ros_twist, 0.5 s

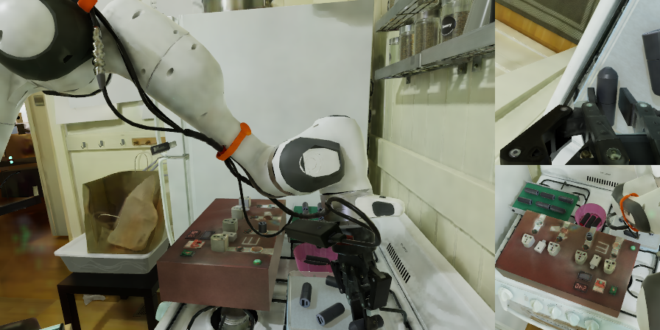R 622 -197 56, -3 -29 -96, 11 95 -29, 27. Camera 278 -530 420, 38 90 -20, 92 -39 -4

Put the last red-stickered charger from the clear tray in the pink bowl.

twist: {linear: {x: 0.000, y: 0.003, z: 0.045}, angular: {x: 0.00, y: 0.00, z: 0.00}}
gripper: {position: 0.000}
